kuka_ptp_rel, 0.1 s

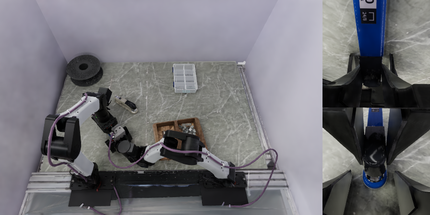R joints 77 135 71 49 34 8, 216 228 20, 73 65 -22, 67 -74 1, 66. L joints -9 92 58 -56 -2 -51, 237 242 48, 0 2 -100, 66 -75 -2, 28. Camera -177 12 962, 51 -2 -86, -2 -100 2

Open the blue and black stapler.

R: GRIP(65.9)
L: PTP_REL {A1 0.08, A2 -0.01, A3 -0.01, A4 0.00, A5 0.00, A6 0.08}
L: GRIP(0.0)
